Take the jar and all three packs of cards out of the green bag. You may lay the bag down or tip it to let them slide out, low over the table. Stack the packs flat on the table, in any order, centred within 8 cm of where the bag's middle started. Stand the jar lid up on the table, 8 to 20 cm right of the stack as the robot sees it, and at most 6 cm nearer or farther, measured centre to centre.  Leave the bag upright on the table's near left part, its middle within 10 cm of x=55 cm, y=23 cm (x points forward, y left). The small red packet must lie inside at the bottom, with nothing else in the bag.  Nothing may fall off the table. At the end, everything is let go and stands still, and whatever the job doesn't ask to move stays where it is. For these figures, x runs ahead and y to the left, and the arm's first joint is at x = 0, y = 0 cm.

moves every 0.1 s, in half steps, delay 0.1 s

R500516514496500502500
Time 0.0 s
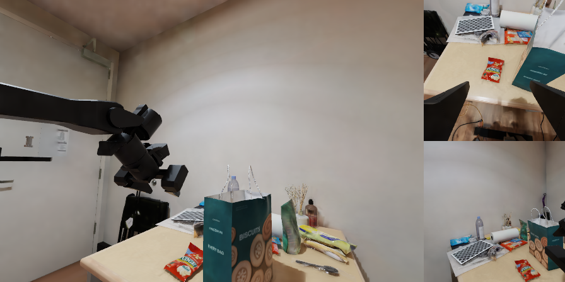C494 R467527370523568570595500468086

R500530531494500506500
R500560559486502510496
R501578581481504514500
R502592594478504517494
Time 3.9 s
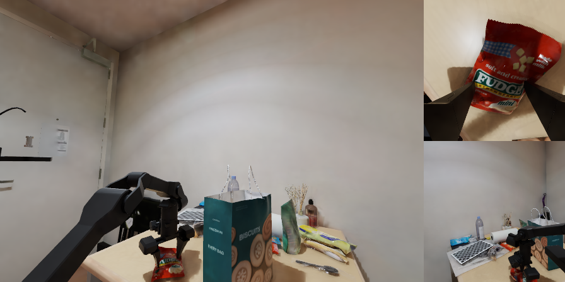C494 R465592407499600501561500579070

R499504497497392493500
R500502500497394493500
R501504498496392491500
R498504499498392492500
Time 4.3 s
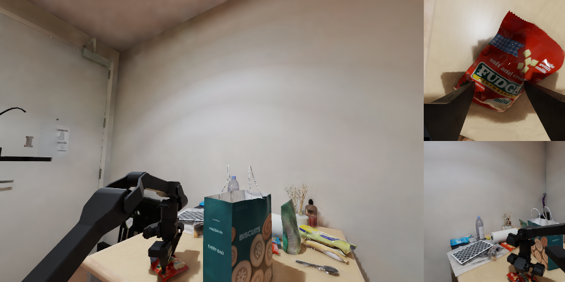C494 R466592408503600501481499598070

R499506497496392491500
R499506497495392492500
R499504497496392491500
R498502499498398492500
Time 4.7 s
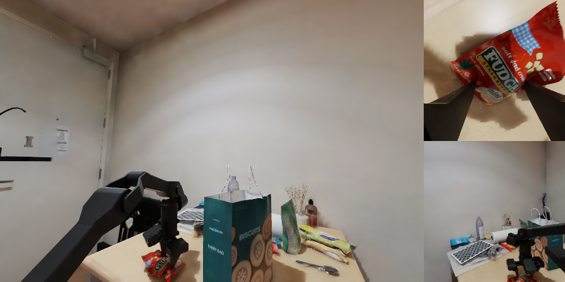C494 R466592409505600504424501565070

R498482499509430489500
R499462497521460490500
R498446499529486492500
R501436503533498493500
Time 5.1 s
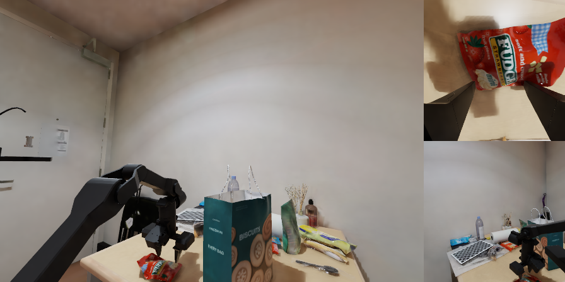C494 R466585409508598518406501535070

R499452502525500494500
R500470500517500496500
R500488500507500497500
R500494500
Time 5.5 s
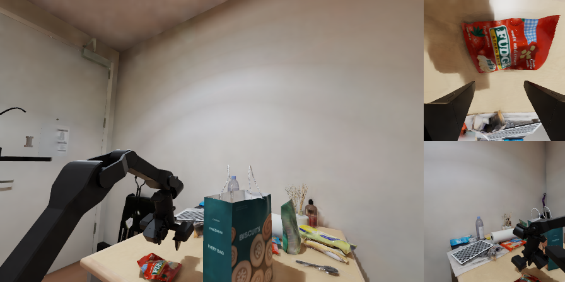C494 R466578409511595531407500536070

hold
hold
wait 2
R497502498497518508500
R490502496495536516500
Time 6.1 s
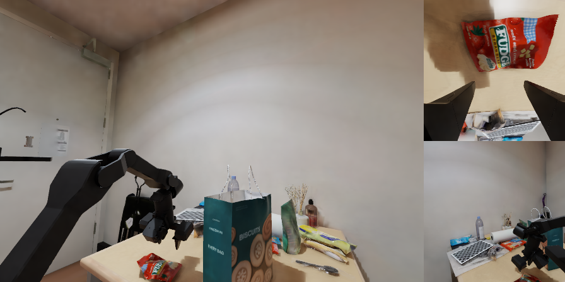C494 R465578409511595530408499539070

R483506494489568529500
R475508491486592536500
R472506492483606534500
R470508491481608530500
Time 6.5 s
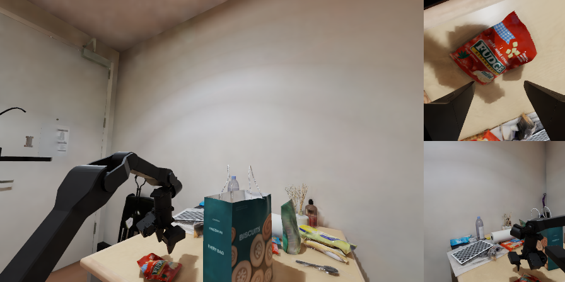C494 R461579407505599513454491589070

R473508490479606525500
R473508490479604522500
R481504493484576514500
R486504496487550509500
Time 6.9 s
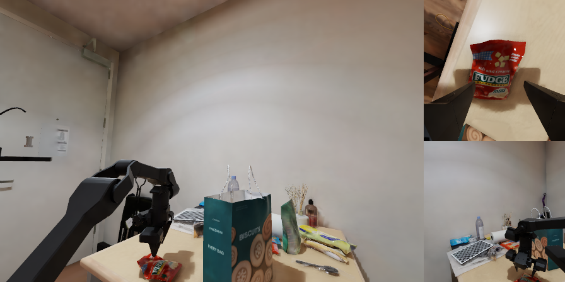C494 R456580404497600499515502599070

R494502498493520503500
R498500499497506501500
hold
hold
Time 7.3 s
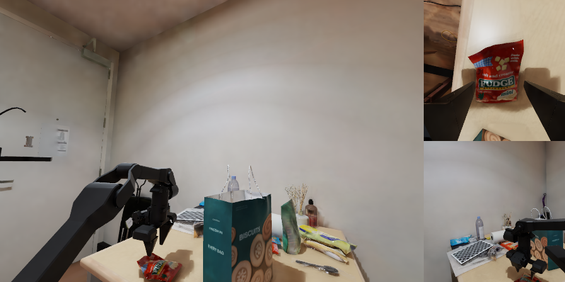C494 R455580404497600497521504598070

hold
R499514502
R499528502
R500546500
R500556500
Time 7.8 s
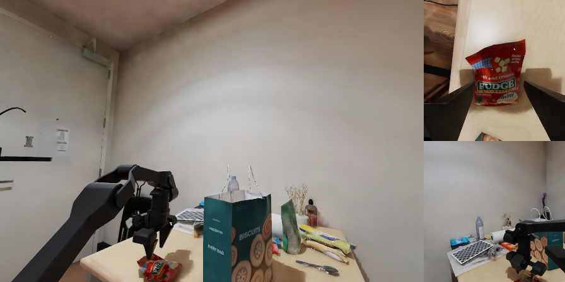C494 R455585404496600497521504598070

R510548504501498498500
R516538505
R536520506502492494500
R550510511504488490500
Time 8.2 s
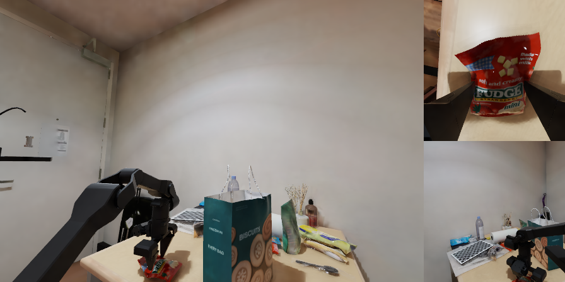C494 R458592405498600498519503598070

R544502509504462490500
R529504507501438491500
R512502503498412492500
R504502500498400492500
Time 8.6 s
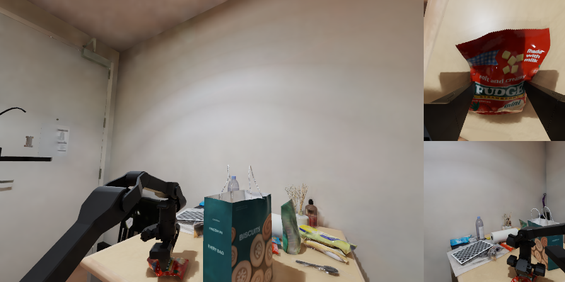C494 R465593407503600501472500596070

R501502498497396493500
R501504498495394492500
R500500500498398492500
R500498500501402491500
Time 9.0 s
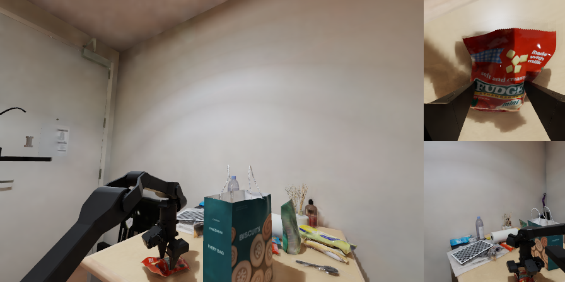C494 R465592408505600503420502560070

R500476500511436490500
R500456500523468491500
R500444500530490490500
R500440500531496492500
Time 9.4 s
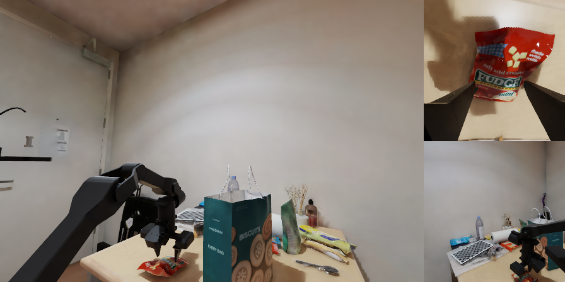C494 R465585408509598518405502533070

R500456500523500493500
R500470500517500496500
R500488500507500497500
hold
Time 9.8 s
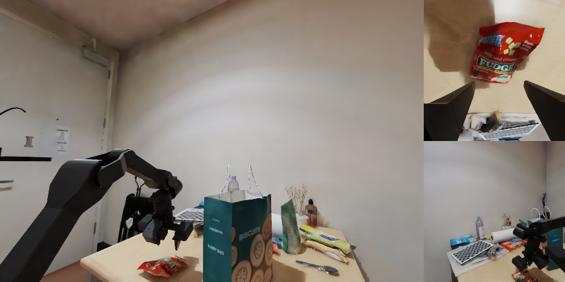C494 R465578409512594531405501532070

hold
hold
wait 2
R502482497503504502500
R508458495505508503500
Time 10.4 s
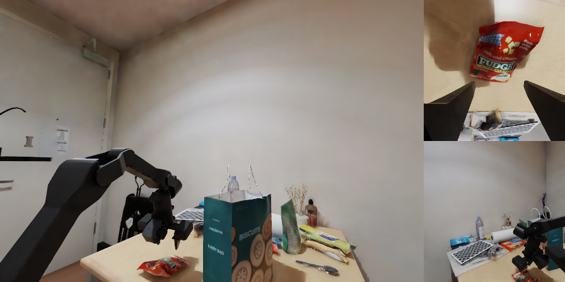C494 R465577408512594531405501533070

R512418489510516506500
R512388484514520509500
R516374482515522510500
R516372482515522510500
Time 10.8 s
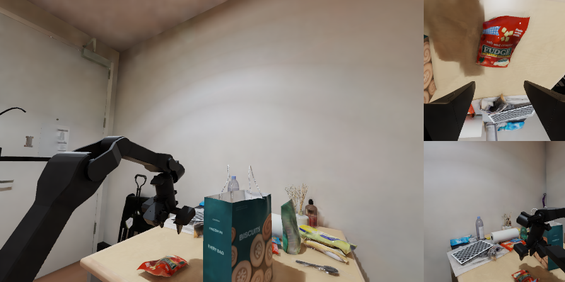C494 R468557406512592537411494544070

R519380477515530514500
R525390471516538520500
R540414459516556531491
R554434449514570542491
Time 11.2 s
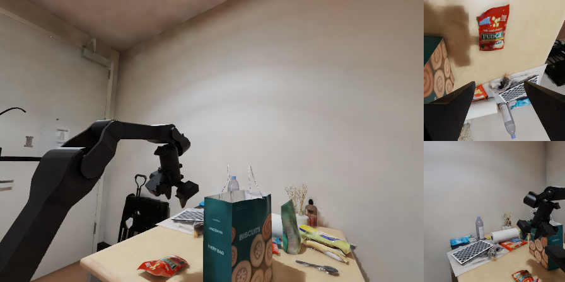C494 R474536401511589543428478565061

R564456441513584554495
R568468437513592558500
R570484435508596562494
R571492433507596564500
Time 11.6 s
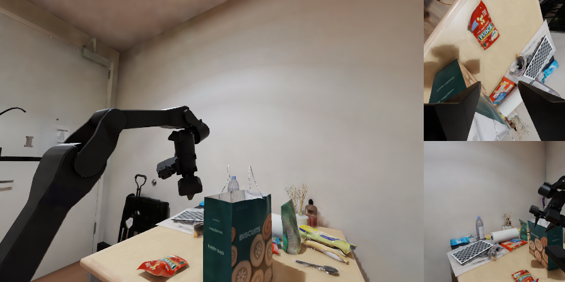C494 R488529387506589544493456589055

R571492433508594562493
R572492435510596563500
R557486448511576550495
R541486462512558536500
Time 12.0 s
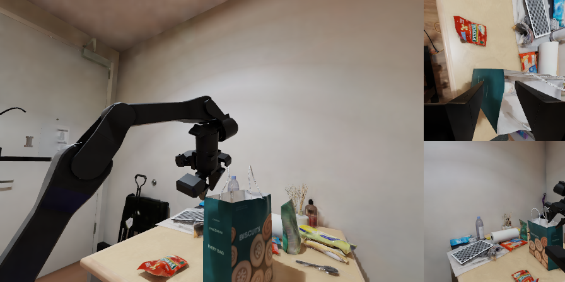C494 R502527373499587549568465565046

R521492482506528516500
R506498494502510504500
hold
hold
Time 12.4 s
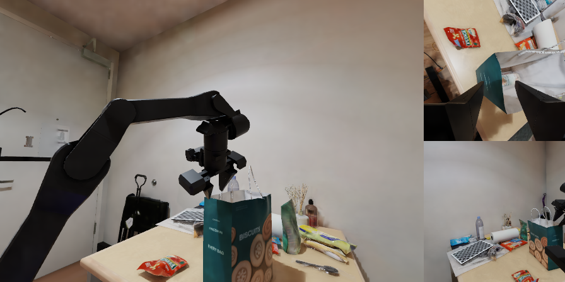C494 R503527372500586551574466558044

hold
hold
R500510504498498503500
R496520510497496505500
R495538518493494507496
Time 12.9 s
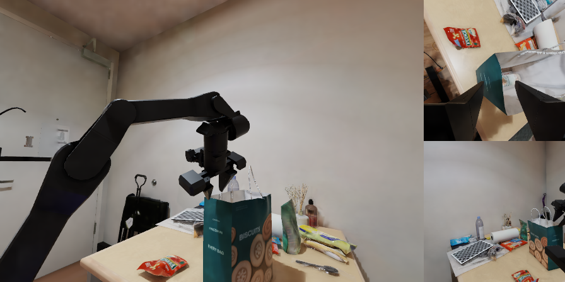C494 R503528373498587550574468559044

R493550526489494510500
R493554529489494510494
R493552526489494510500
R494538517493494507500
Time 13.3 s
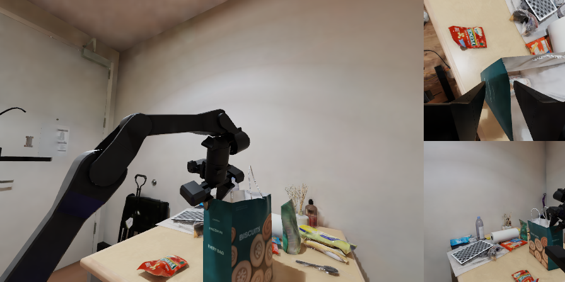C494 R501539378490590543573477564035

R497526512497496505500
R498512506498498503464
R499504502499500502464
R500500500500500500478
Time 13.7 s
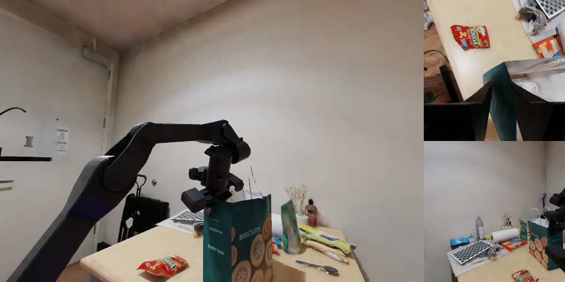C494 R500542380486590541573482566007

R502500501501500498494
R502498501501500498495
R501498498500500500495
hold
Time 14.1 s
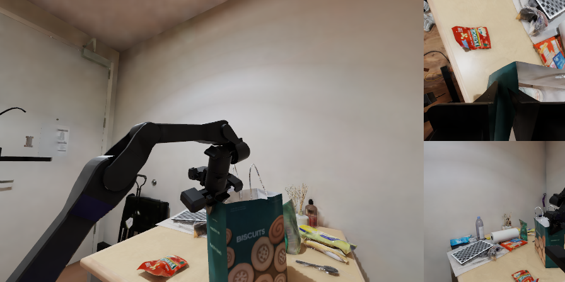C494 R501542380486590541573482566006

hold
hold
hold
hold
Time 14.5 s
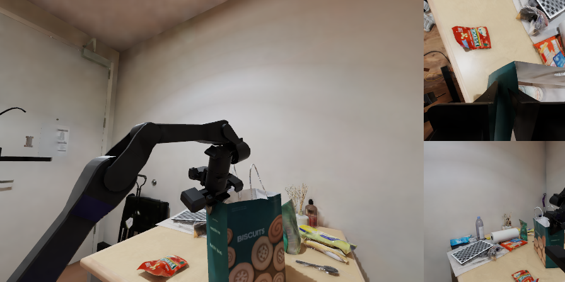C494 R501542379486590541573482566006

hold
R502488501501508498495
R502476501504516498495
R508460498507530500495
R508444498512540500495
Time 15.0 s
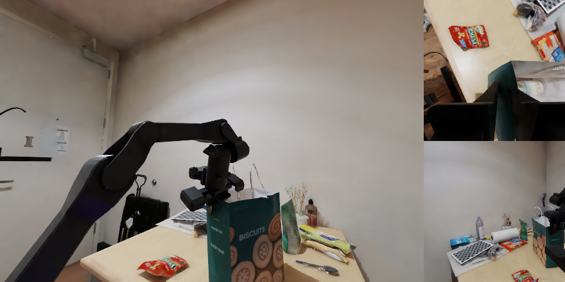C494 R501540380490590543579481558006

R509440496513546501495
R511440498515546502495
R511448498517548506495
R511452498519548507495
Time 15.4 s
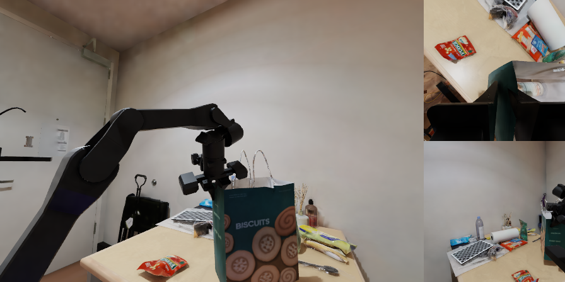C494 R503528379506585552595480523006

R509458496522550507495
R512464496523550508495
R512472496529552511495
R511478498529552514495
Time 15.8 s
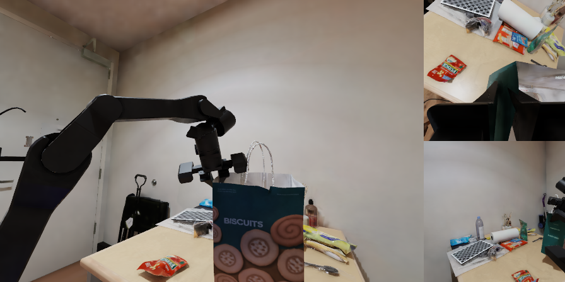C494 R505523379519579559598484490006

R512478496533550516495
R512478496535548515495
R512480496539548517495
R512478496540546519495
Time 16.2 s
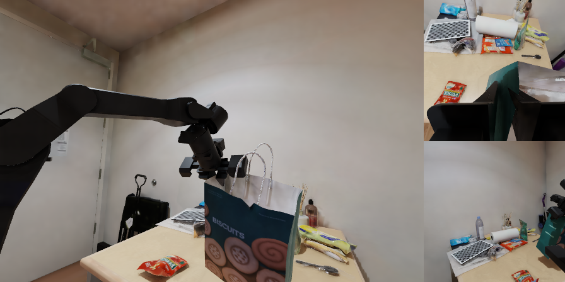C494 R507521379534568565589500454006

R512480496543544518495
R510478495545544519495
R515478491547544523495
R518476483549542524495
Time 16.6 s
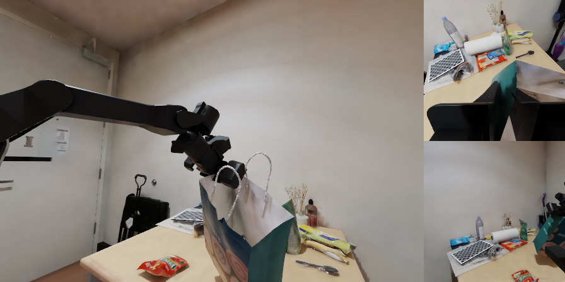C494 R510518378549552570565532431005

R525478471550544529495
R531480463550544534496
R541478450552548538497
R545478441553550540500
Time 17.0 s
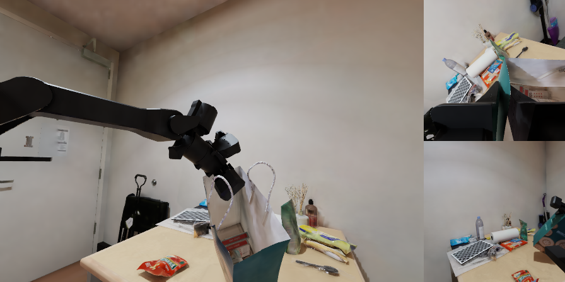C494 R518515370562543566529566430002

R549482438554548541500
R549484441555546540500
R546498461557536536498
R541506481562528532498
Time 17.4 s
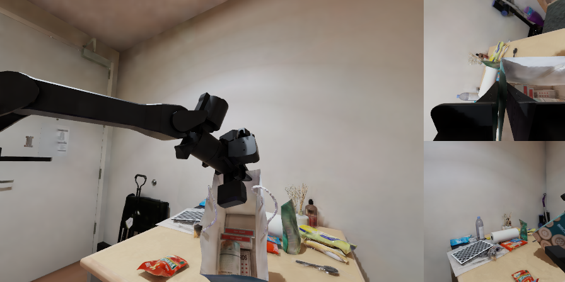C494 R527513361571539559493587452003

R536526511562514530498
R532540532562506525500
R527552555563494524494
R522558571563486521494
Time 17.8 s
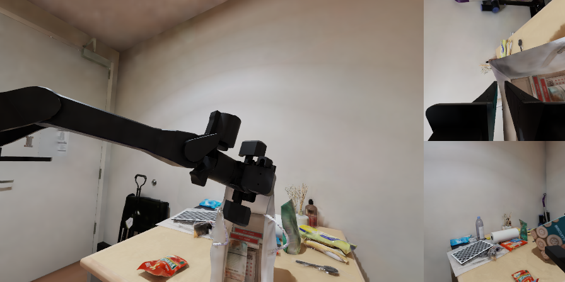C494 R535524368568523569471596497007

R522558573561482520494
R524560570555480521494
R533554552551484520494
R539544536547488520494
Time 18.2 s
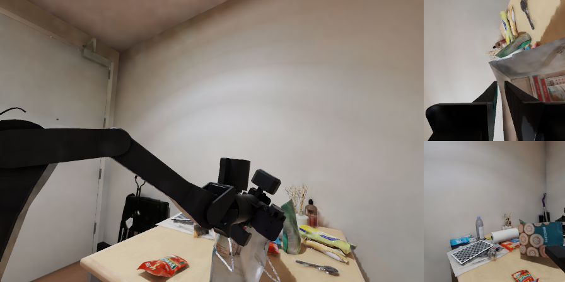C494 R540537380559505581456586527007

R550534515543496518494
R557526500540502519494
R556518493535504515494
R555512492532504513494
